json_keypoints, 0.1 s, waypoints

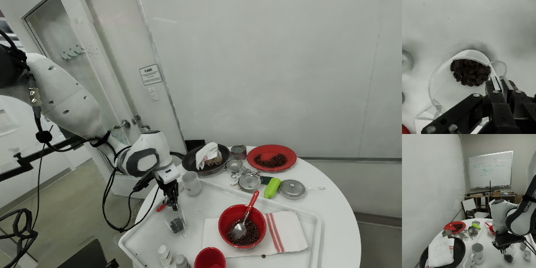R 475 97 78, -9 -7 -99, 79 60 -11, 4. Camera 295 -426 597, 57 72 -39, 69 -68 -24
{"arm": {"points": [486.3, 105.0, 197.0, 465.8, 89.8, 79.2, 484.7, 104.0, 76.5]}}

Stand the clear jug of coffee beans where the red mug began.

{"arm": {"points": [488.6, 106.9, 198.1, 469.7, 92.4, 80.0, 485.6, 104.4, 77.7]}}
